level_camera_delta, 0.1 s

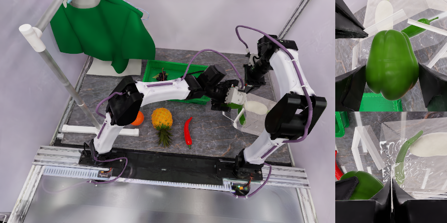R 358 643 469, -5 98 18, 100 7 -7, 1. L 284 659 430, 87 49 -1, -26 44 -86, 77. Camera 837, 2 87 49, 100 -2 0

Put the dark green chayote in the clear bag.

R500500500500500500499 L522525500504501500460
